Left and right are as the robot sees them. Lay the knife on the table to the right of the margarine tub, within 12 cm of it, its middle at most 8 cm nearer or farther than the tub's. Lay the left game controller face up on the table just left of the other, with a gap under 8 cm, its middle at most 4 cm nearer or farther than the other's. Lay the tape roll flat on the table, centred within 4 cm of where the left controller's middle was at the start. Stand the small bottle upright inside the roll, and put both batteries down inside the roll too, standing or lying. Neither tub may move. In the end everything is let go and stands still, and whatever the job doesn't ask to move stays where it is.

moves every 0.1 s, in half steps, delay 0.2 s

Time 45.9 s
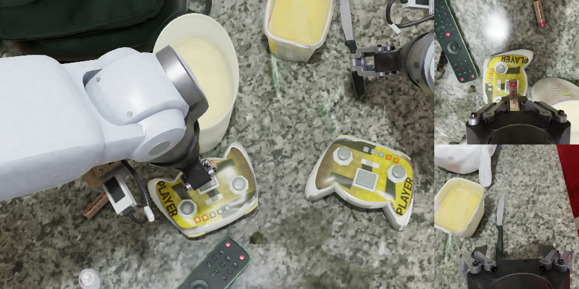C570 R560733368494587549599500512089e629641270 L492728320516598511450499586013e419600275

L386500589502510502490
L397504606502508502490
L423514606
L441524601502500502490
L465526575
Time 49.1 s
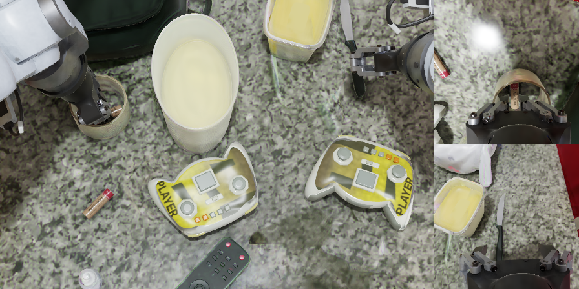C570 R560733368494587549599500512089e629641270 L461750349518598508460500591018e418617280

L500480500
L500460500
L500430502500498500500
L500414500498496500500
L499424464496484506500
L496442425491472511500
L500480386487470511508
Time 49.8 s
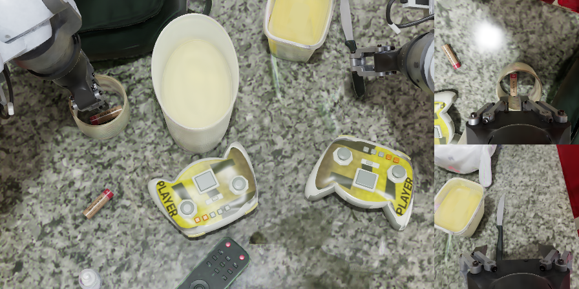C570 R560733368494587549599500512089e629641270 L460736348516598508456500590018e417609277

L501506374489470513508e484456471
L500536380489474513509e505470488
L495548397491478513505
L494548427491482509500
L498540450494488505500e537492517
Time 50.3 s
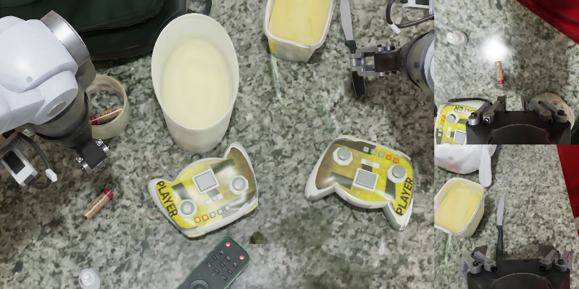C570 R560733368494587549599500512089e629641270 L459735323503600503432500574026e413598271

L498522478498494504500e537484513
L493506493
hold
hold
hold
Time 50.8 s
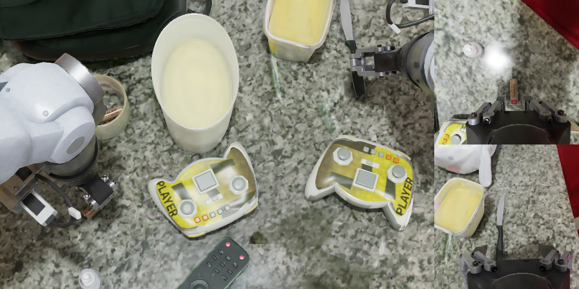C570 R560733368494587549599500512089e629641270 L459741315499600499427500568027e417598273

L500516502
L500534504500496500500
L500542500e534510523
L500536498e538504521
L496522498
L498516498
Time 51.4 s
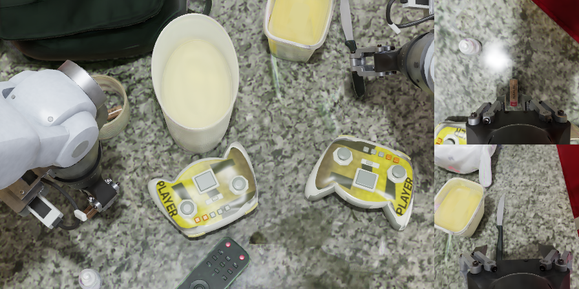C570 R560733368494587549599500512089e629641270 L459747316500600499426500567027e420600275

L500512498500500500472
L500506498500500500472e518496506
L500504498500500500482e516494505
L500502498500500500487
L500502498498500500487
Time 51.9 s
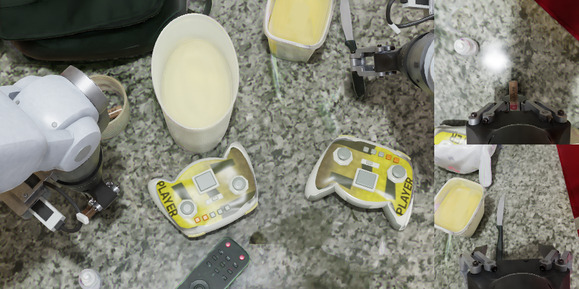C570 R560733368494587549599500512089e629641270 L459749316499600500426500567013e423600277

L500502498498500500487
hold
L500504496
L500502496
hold
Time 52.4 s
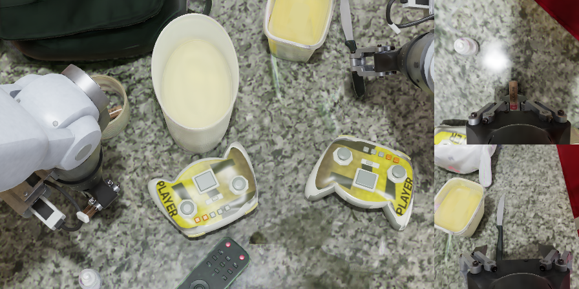C570 R560733368494587549599500512089e629641270 L459749316499600499426500567013e424599277

L500480498500502500490
L500458500500504500490
L499426534502516500490
L498406566502526500490
L496420612504530498490
L494444640504534498490e552504523
L492476640504530500490e557534537
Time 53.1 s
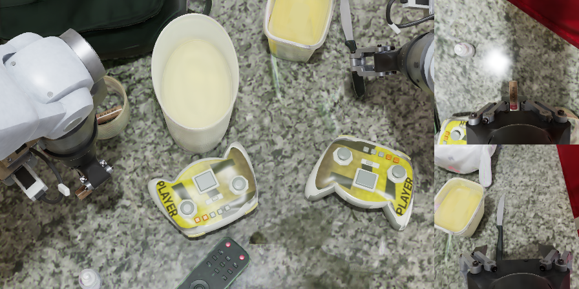C570 R560733368494587549599500512089e629641270 L459736322499600497437501577013e426594275

L489496634504528502490
L492512598504520500490
L492514570504512500490
L495508534e497530510
L499500516e488514503
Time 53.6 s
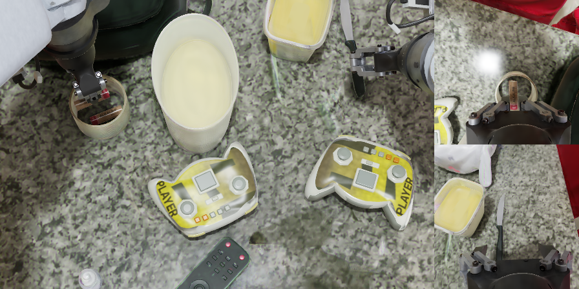C570 R560733368494587549599500512089e629641270 L457734349499600499458501591013e437602282

L504496504
L502496504
L500496504
L500496504
L500496502
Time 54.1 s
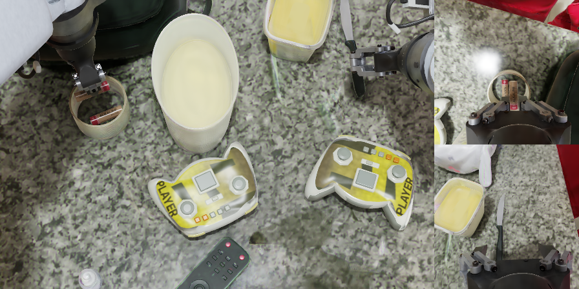C570 R560733368494587549599500512089e629641270 L457735352499600499460500592013e437606284

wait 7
L500516502
L502532502
L504548500
L506552499e487544509
L504546498e483542507
L504540498
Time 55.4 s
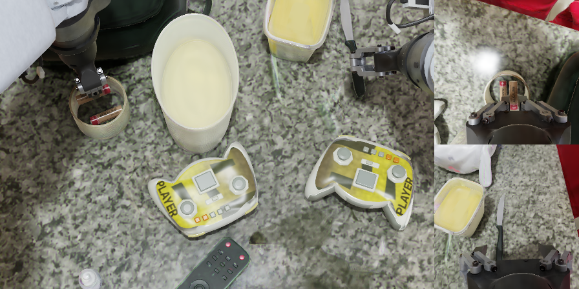C570 R560733368494587549599500512089e629641270 L457740353498600499460500591013e437610285

L502532500
L502528500
L504520500
L504514500e490518501
L506508495e484510499
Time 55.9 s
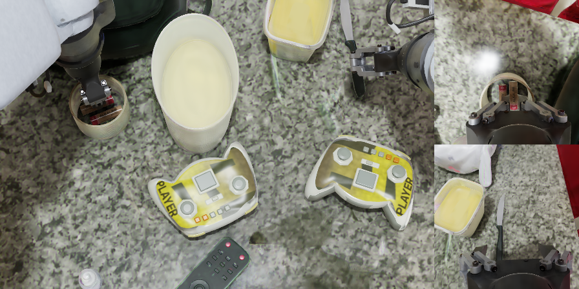C570 R560733368494587549599500512089e629641270 L457748353499600499459500591013e435617286

L509506485
L510506483
L509502485
L505502490500500500514
L502502498
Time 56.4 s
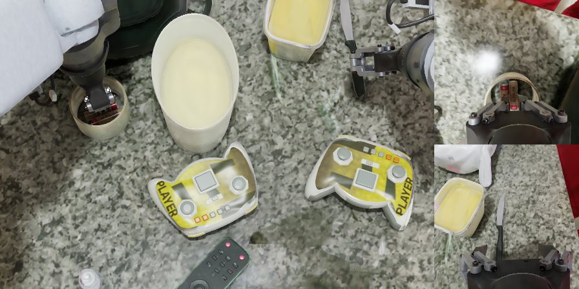C570 R560733368494587549599500512089e629641270 L458749351499600500460500591014e432618286

hold
L500502500500500500494
L502502498500500500491
L502502498500500500493
hold
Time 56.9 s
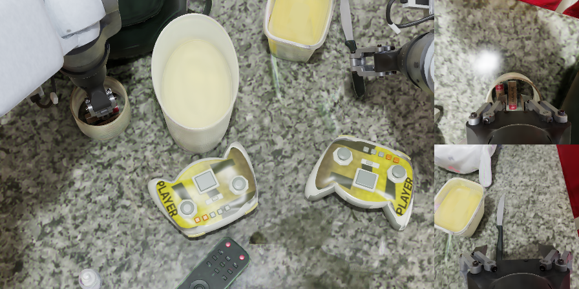C570 R560733368494587549599500512089e629641270 L458749350499600500459500591022e432617285

hold
hold
L500484500
L500468500
L500438500
L498422498
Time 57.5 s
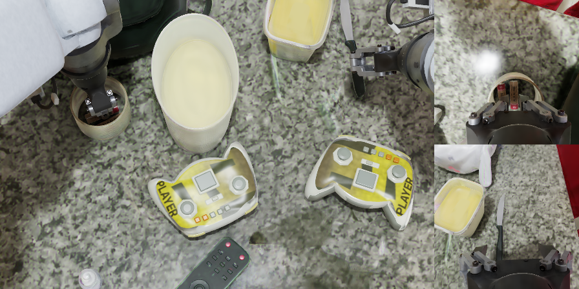C570 R560733368494587549599500512089e629641270 L459748350498600499460500591018e432616285

L500432476500486498500
L500452454500472498500
L501478422500464500506
L504490406500460500506
L507498392498460498508e483440466
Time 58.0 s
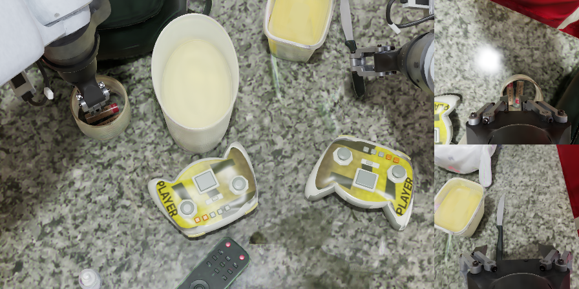C570 R560733368494587549599500512089e629641270 L458734344498600500446499584018e426604280

L495496393498460502505e485442465
L492498389498456502507
L498498385500452500505
L498498379498452500508e493446461
L497496375498452500506e497448464
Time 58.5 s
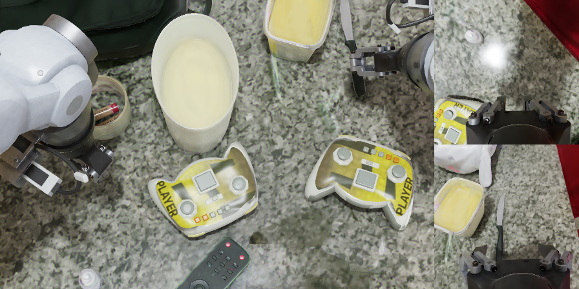C570 R560733368494587549599500512089e629641270 L459734318499600500416500555028e418593271

L493496389500456502507
L497498399498462500505
L498498428498474500505
L498498450500482500500
L500498478502490500500
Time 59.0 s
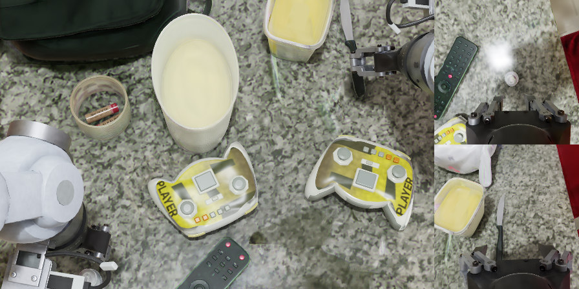C570 R560733368494587549599500512089e629641270 L458733292500600499401500517037e415584263

L499498492
hold
L498498504
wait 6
L500514504
L497526506
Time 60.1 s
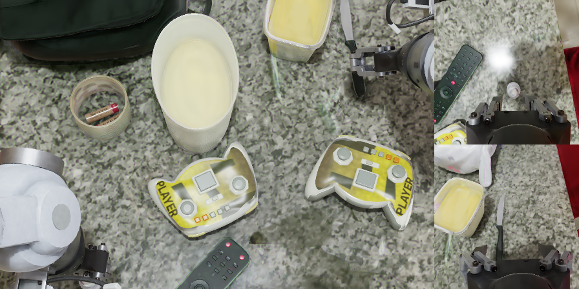C570 R560733368494587549599500512089e629641270 L458733287500600499401500511039e414583261

L500534500
L500534498
L502528498
L502524498
L502516498
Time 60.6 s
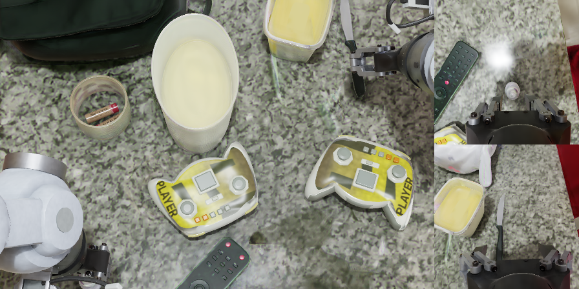C570 R560733368494587549599500512089e629641270 L458739288500600500401500511039e414587265

L502512496
L502506498498500500460
L502504496498500500460
L502504496498500500472
L502504496498502500479
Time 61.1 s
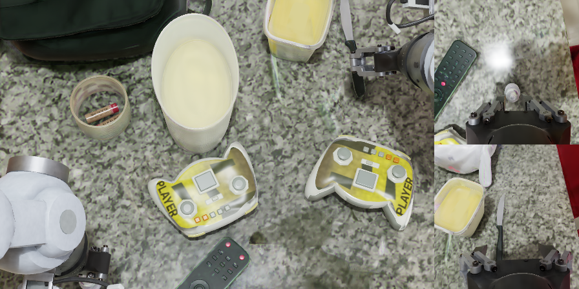C570 R560733368494587549599500512089e629641270 L458742288500600499401500510025e415589266

L502504496500502500479
L502504496500500500479
L502504496
L502504496
L502504496
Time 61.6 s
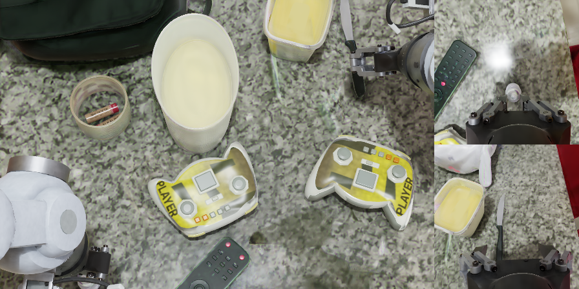C570 R560733368494587549599500512089e629641270 L458742288500600499401500511022e415588266

L502504496
L502482496
L502460498498498500490
L501428532500486500490
L503412562502476500490
L503428609504472498490
L505454633502470500490e513510517
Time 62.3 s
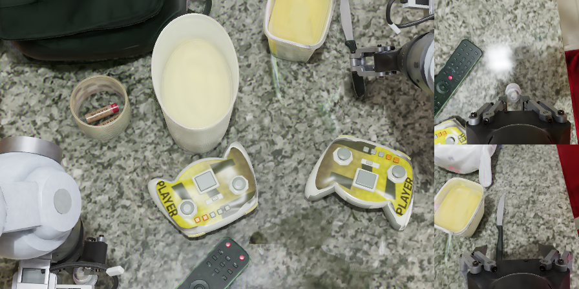C570 R560733368494587549599500512089e629641270 L458732291499600497400500503022e415584263

L501478649502468500490e518538542
L507492649502468498490
L503502649502466500490
L503506651502468500490e523578560
L496512636502478500490e507590553
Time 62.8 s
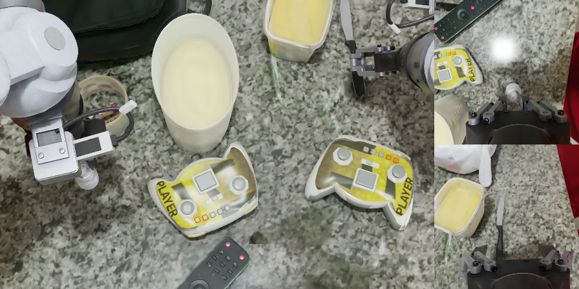C570 R560733368494587549599500512089e629641270 L458723323500600498403500474022e420587268

L500514620502484498490
L500512588502492498490
L500510564e504562524
L499508532e491544511
L507506509
